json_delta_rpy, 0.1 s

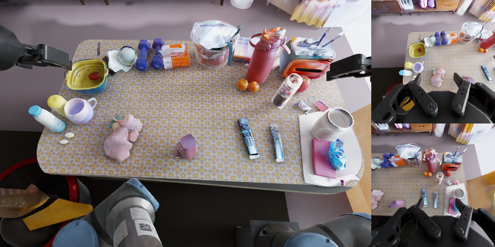R 374 -334 412, 44 1 -90, 0 -100 -1, 88. L 375 334 431, 49 -1 -87, -2 -100 0, 88. Camera 78 5 757, 44 4 -90, 5 -100 -3

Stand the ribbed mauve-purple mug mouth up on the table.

{"left": {"position": {"x": 1.3, "y": -3.6, "z": -7.4}, "rotation": {"roll": -0.1, "pitch": 1.9, "yaw": -1.1}}}
